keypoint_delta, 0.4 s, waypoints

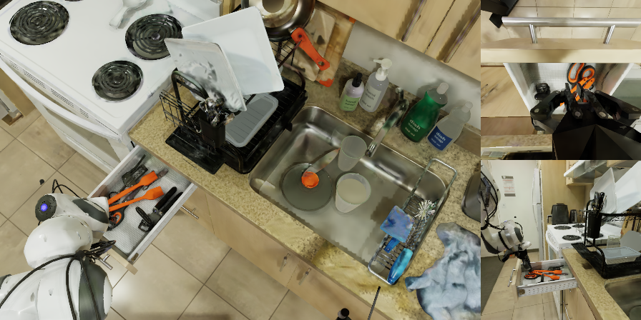R -449 1337 443, 17 96 24, -81 0 59, 23. Camera 1273, -1 90 44, 100 1 0

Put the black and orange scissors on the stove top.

R501568500503500497497500503
